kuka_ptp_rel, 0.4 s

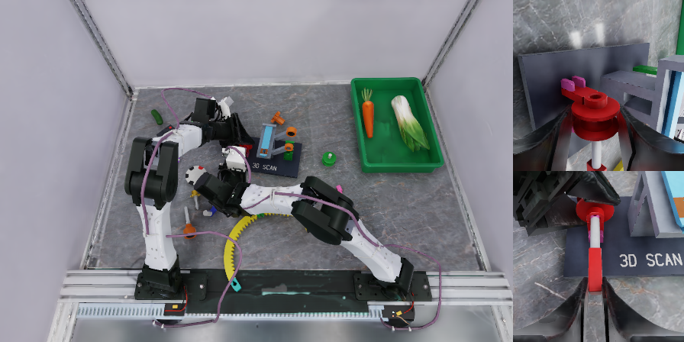R joints 66 137 98 -8 69 46, 351 118 54, 94 -17 -29, -18 -98 -1, 12. L joints -10 121 80 -10 37 -26, 448 100 53, 38 -69 -62, -13 -70 70, 43. Camera -149 24 948, 48 4 -88, 1 -100 -4

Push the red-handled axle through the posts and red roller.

R: PTP_REL {A1 -1.32, A2 0.26, A3 0.00, A4 2.58, A5 -0.92, A6 -2.51}
R: GRIP(6.3)
L: PTP_REL {A1 -0.04, A2 0.08, A3 0.00, A4 0.11, A5 -0.08, A6 -0.05}
L: GRIP(28.5)
